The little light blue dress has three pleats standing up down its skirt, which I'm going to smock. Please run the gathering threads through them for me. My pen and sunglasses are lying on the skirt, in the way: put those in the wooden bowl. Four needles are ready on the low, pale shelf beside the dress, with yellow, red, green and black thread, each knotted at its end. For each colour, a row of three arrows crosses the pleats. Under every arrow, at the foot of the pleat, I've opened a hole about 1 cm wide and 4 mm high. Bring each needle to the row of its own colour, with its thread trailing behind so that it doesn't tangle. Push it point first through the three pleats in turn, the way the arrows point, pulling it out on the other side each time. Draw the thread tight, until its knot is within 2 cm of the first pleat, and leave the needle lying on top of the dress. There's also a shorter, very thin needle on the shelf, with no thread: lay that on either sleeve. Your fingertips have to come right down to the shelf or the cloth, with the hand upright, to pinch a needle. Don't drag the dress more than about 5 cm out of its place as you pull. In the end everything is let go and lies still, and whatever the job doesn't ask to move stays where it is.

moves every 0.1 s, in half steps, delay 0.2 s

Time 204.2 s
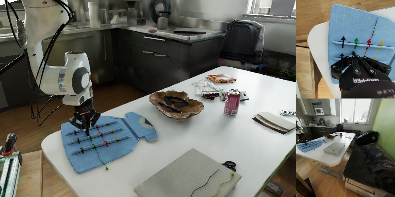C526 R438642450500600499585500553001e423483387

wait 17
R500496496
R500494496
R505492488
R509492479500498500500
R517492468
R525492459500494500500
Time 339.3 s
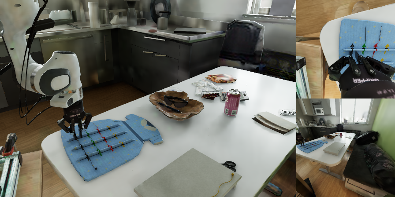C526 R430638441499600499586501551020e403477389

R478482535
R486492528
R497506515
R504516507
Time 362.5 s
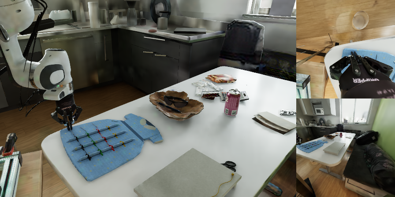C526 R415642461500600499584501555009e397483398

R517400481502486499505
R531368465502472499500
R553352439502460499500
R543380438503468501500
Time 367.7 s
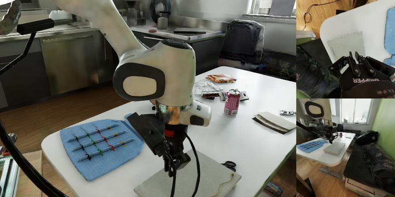C526 R518616367500600499455501589020e429474365

R555502450503476501500
R549502453503478501500
R544502460503480501500
R541500466503482501500
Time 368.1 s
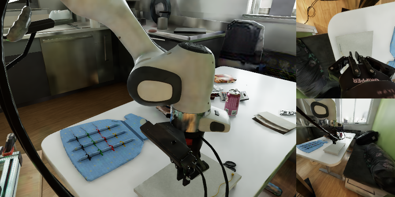C526 R526616359500600498445501583020e434477365

R536500469504484500500
R530498472504486500500
R525498475504488500500
R522498477504490498500
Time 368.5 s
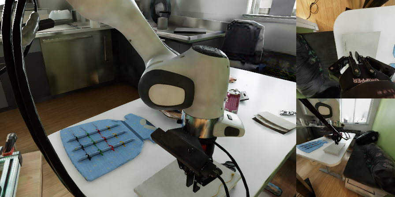C526 R531617355500600498439501579020e438480364

R521496480504490498500
R519496481504490498500
R519496481504492500500
R515496482504494500500
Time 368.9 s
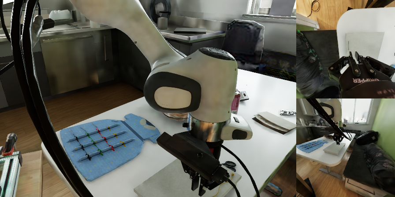C526 R534617353500600498436501576020e440481364

R512496484504494500500
R507496487
R504496491
R504494491
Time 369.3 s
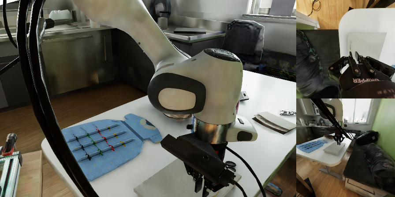C526 R536617351500600498434501575020e442482364

R504494491
R502494492
R502494495
R499494498
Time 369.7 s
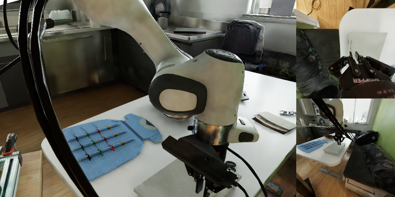C526 R536617351500600499433500574020e442482363

R497494504
R496496505
R496496505
R496494502
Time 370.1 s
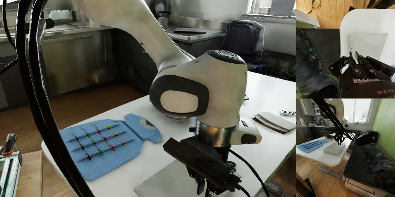C526 R537617350500600500433500574020e442482362

R496494500
R496496500
R496498500
R495500498
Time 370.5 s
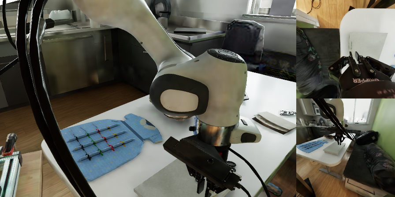C526 R537617350500600500433500574020e442482362

R495502498
R495502498
hold
hold
hold
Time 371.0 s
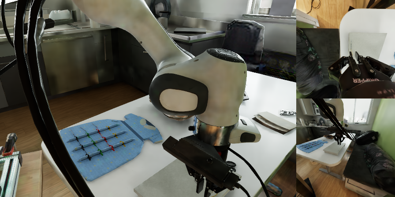C526 R536616351500600501433499574020e442482362

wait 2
R502524499
R503542501
R505556502
R511550499
R514552497
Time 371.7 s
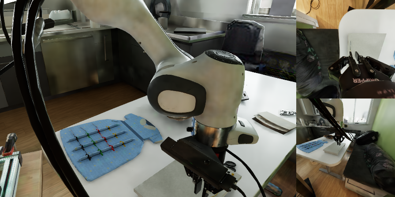C526 R535618351499600501433499574020e442482362

R515548494
R518546495
R518542495
R519536497
